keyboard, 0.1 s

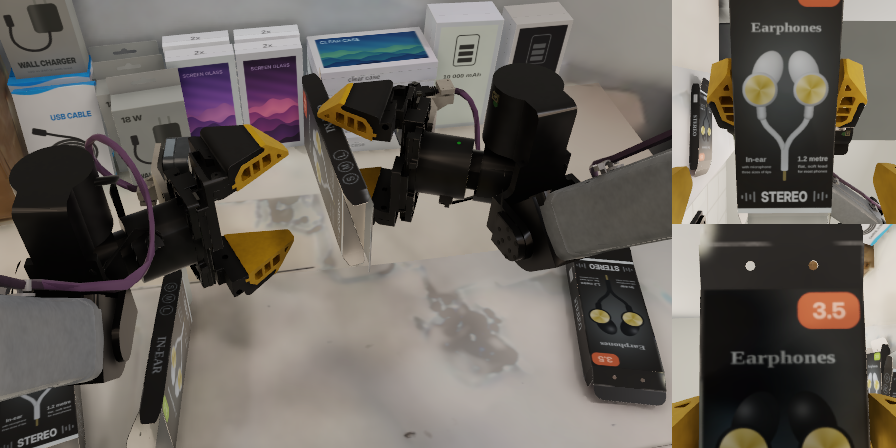R -4 395 495, -96 1 26, 1 100 -1, 74. L -53 398 427, 87 1 50, -1 -100 4, 93. Camera 620, 0 71 70, 100 0 0

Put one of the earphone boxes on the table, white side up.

R> x2 L> d2
